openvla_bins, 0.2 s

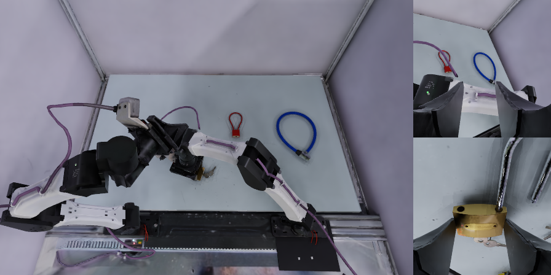R -43 138 1014, -4 47 88, 33 -83 45, 57. L -75 -28 634, 45 -72 53, 75 -2 -66, 36. Camera 966, 0 -51 -86

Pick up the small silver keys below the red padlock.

128 128 127 128 128 129 47 128 128 128 128 128 128 106
